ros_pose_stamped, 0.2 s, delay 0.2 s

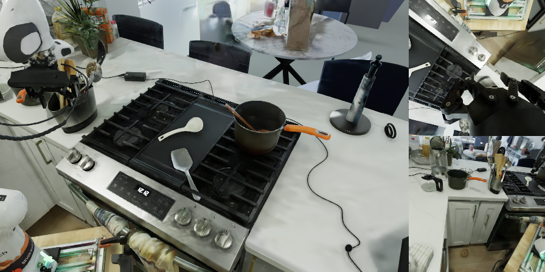R 155 335 276, -8 7 -99, -100 0 9, 76. Camera 521 -475 820, 11 73 -67, 99 -14 0
pose: {position: {x: 0.1549, y: 0.3345, z: 0.2760}, orientation: {x: 0.705, y: -0.708, z: -0.053, w: 0.007}}
gripper: {position: 0.0761}

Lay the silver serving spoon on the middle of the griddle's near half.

pose: {position: {x: 0.2119, y: 0.2987, z: 0.2691}, orientation: {x: 0.720, y: -0.692, z: -0.044, w: 0.006}}
gripper: {position: 0.0767}
